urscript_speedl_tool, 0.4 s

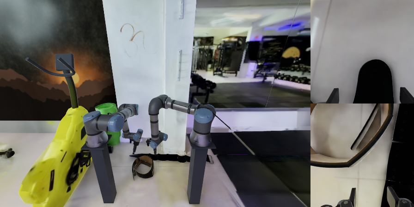R -28 1035 1126, -1 100 -3, -6 3 100, 49. L -317 1132 1252, -34 91 -22, -13 19 97, 88. Camera 1212, -1 34 94, 100 2 0

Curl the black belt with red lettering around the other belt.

speedl(in_tool([-0.003, 0.002, -0.001, -0.01, -0.02, 0.10]), a=5) # right
rq_move(113) # right
speedl(in_tool([-0.003, 0.015, 0.006, -0.01, 0.02, 0.10]), a=5) # left
rq_move(0) # left
